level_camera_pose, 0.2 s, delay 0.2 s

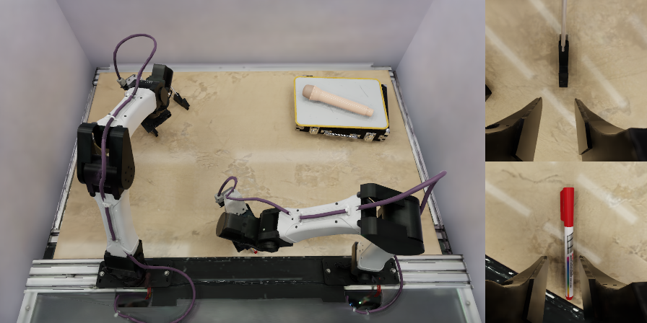R -5 927 273, -32 84 44, 81 0 58, 34. L -290 877 617, -45 82 35, 67 5 75, 38. Camera 959, 0 88 48, 100 0 0
R499732318468584544581500558034 L427719404455582535567505575038

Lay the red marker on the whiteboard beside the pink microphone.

R499736319467584542580501560034
